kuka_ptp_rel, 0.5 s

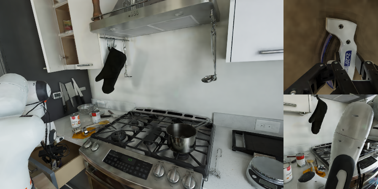R joints 62 61 2 -99 4 162 -4, 257 550 -171, -5 3 -100, -89 46 6, 30. Camera -3 -559 546, 75 61 -24, 62 -78 -7

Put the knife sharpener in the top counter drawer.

PTP_REL {A1 0.05, A2 0.05, A3 -0.07, A4 0.13, A5 0.12, A6 -0.55, A7 0.03}
GRIP(45.7)
